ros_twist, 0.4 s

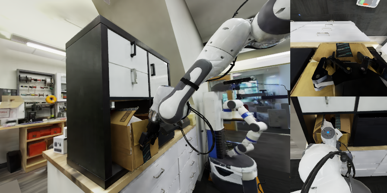R 723 18 117, 41 -3 -91, 5 100 -1, 88. Camera 367 522 356, 57 -82 6, -82 -57 -5

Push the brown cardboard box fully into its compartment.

twist: {linear: {x: 0.026, y: 0.000, z: 0.002}, angular: {x: -0.03, y: -0.01, z: 0.00}}
gripper: {position: 0.088}
